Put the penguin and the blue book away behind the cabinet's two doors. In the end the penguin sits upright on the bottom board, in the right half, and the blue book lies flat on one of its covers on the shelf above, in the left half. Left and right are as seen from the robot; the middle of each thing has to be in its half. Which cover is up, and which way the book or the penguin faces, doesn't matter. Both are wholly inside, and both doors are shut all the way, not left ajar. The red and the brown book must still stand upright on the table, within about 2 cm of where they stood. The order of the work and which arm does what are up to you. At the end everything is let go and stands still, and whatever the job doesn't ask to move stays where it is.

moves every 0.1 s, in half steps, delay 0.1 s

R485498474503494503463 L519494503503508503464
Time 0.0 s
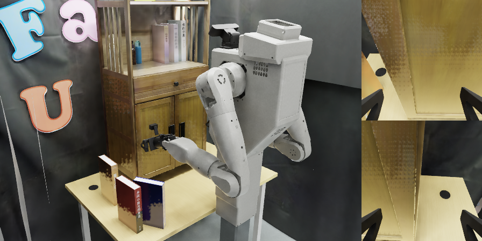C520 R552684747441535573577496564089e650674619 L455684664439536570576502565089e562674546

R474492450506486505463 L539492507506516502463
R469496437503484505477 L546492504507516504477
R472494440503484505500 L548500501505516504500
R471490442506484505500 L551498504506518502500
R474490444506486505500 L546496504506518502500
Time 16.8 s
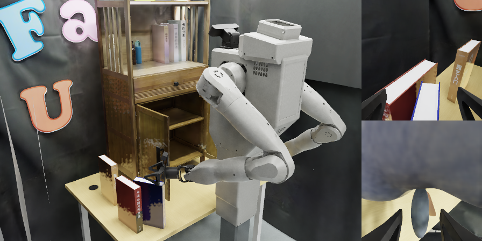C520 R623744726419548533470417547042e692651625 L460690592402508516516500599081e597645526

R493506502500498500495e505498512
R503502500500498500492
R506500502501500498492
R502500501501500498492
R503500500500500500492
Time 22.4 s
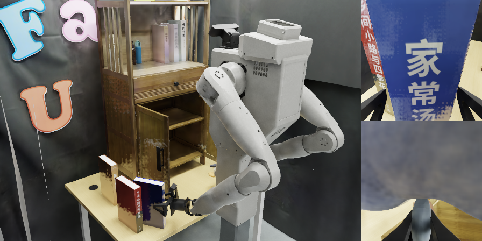C520 R573723689419537545484412544016e668646587 L471730589406510533534500594081e583650520

R451476511502508504500e506514518 L497502503500500500460
R451478521503508500500 L499502502500500500460
R440472531503510500500 L499500502500498500460
R449472520503506503500e492522519 L500500500500500500460
R448480519500506503500e500526531 L500500500500500500465
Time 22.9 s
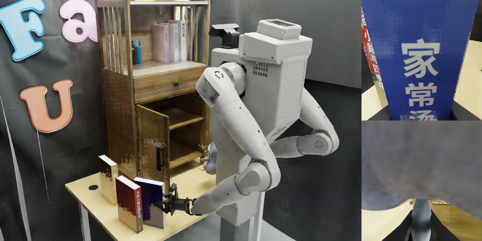C520 R559716692421534551490411545016e663651588 L471730589406509533533500594036e584650520

R452490533500508497500 L500502500500500500466
R443486546501512496500 L500500500500500500466
R453482531502506501500e487532531
R451488527499504502500e496534546 Le509502508
R456498544498506496500 Le509502508
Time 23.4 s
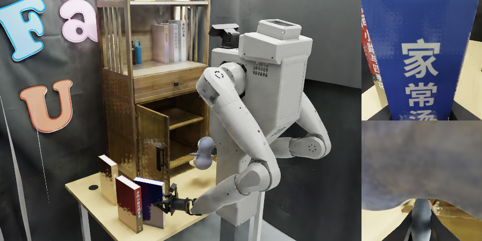C520 R548714697425536555492412547016e659658593 L471730589406509533534500594036e584650520

R450500563498510493500
R457490539e477534540
R456494536498504499500e483534548
R457508542497504495500
R450508560498508493500
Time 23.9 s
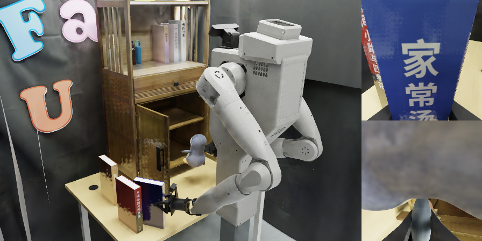C520 R538717707430542558490414550016e654667604 L471730589406509533533500594036e585650521

R460496542500506497500
R461494540498506499500e474530546 L503494500
R457506545495508496500e471532557 L506486500
R447508557495506493500 L508482496
R461496543 L507484498
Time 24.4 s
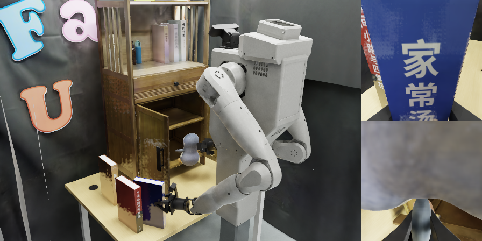C520 R529719719437548561489417554016e644674615 L471729589406511533533500594036e585650521

R463492544500508500500 L507478498
R465504551498514499500e456522544 L504472498
R457508558497516497500e451526555 L506466500
R456496568500518500500 L500470500503500505490
R462492573501522498500 L496474502505500507490
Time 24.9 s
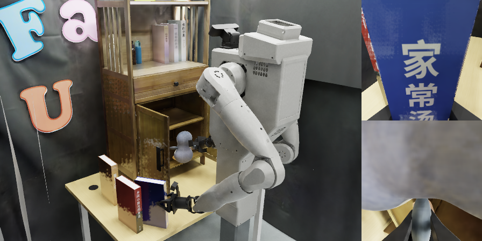C520 R520719732444549567495417556016e633680625 L474728587407514533534501594036e587647519

R465496557500520500500e446514543 L492478506505500507490
R469498547500516500500e461512546 L491476508506500508490
R480500546503514500500 L494476508506500508490
R482502540503512500500 L492476506506500508490
R483502530500510500500e480506533 L494480508503500505490
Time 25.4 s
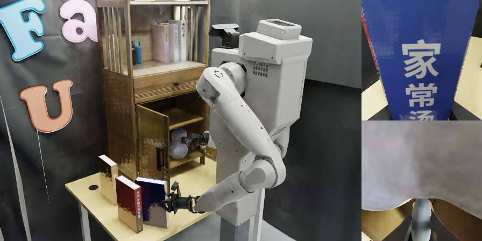C520 R514720743455549575503417556016e623683633 L474727588406513533533500594036e588646519

R484498523500508500500e490506536 L496488505
R490494521 L497492503
R496502515
R496510507
R495512506500502500500e503502518
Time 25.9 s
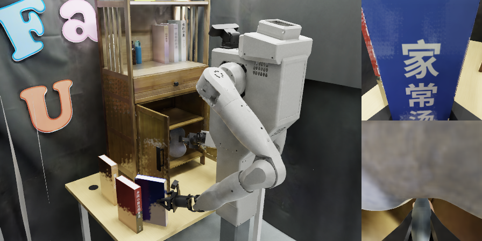C520 R513721747459549577505417556016e620683638 L474725588406511533533500594036e588647519

R494512508e503502521
R495510509
R498506506
R499504502
hold
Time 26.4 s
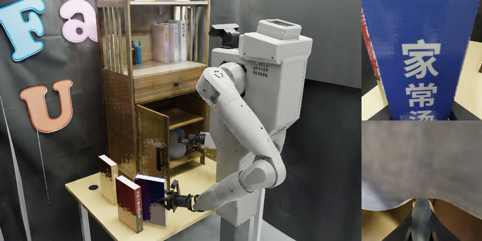C520 R512723748459549577506417556016e620684640 L474725588406511533533500594036e587646518

hold
R499502502500500500527 L497500495502516501490
R499502502500500500527 L493498489502534504490
R512486476500500500517 L490500484500544506490
R523470454 L486502473499540504490e440480444
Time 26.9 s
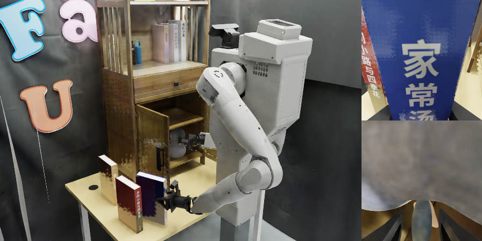C520 R512722748459549577506417556041e622683638 L473724589414507551551499586036e581644512

R536468439500500503492 L488504477500538503490e452486460
R538482430496496505495 L490500481503534503490
R533494455497498503492e547492472 L498502490503522500490
R539504457496496507492 L499504492499522502490e485498493
R541500451497492516492 L494500485502518501490e500504503
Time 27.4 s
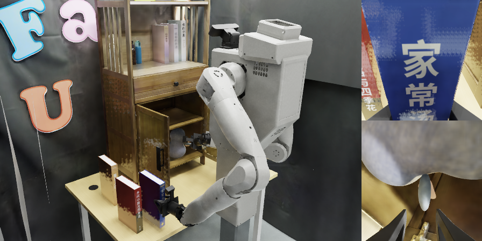C520 R519717735455547576509418557028e632681629 L471723585432505574574501568036e568641502

R553502437495490519492 L503502484504520498490
R544514454494494510492 L500504487503512497490
R543512458494494510492 L500498487500516500490e502504504
R540500452493492518492 L503496481503518500490e514508512
R553500443492492519494 L513500482504518495490
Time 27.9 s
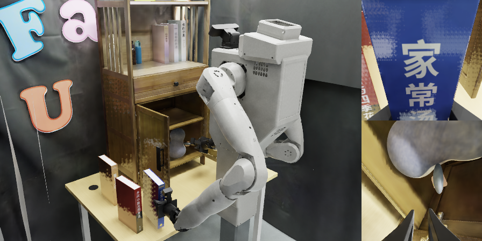C520 R527715722442542569518423561012e645676620 L473722583447503585585502553036e567641501

R543512455492494509495e557474475 L513508487502510494490
R541512454491492511495e558472481 L520500488500516497490e521506512
R543500452492490516495 L521494478501516496490e541512526
R553500440490490518500 L528496476502516494490
R543512455492494509500 L523504485502508491490
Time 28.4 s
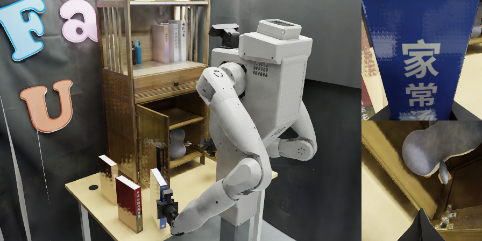C520 R537716710431538561523431569000e658669613 L479721580462504592593501538036e572642504

R540512455489492509500 L534500487499516492490e536508525
R540502452489490517506 L538492480498516493490e553512539
R553502446489488517500 L546488479501514493490
R542510459491492508500e555468499 L538496492502508491490
R540508458489492507500e555468507 L542492506501514493490e535508530
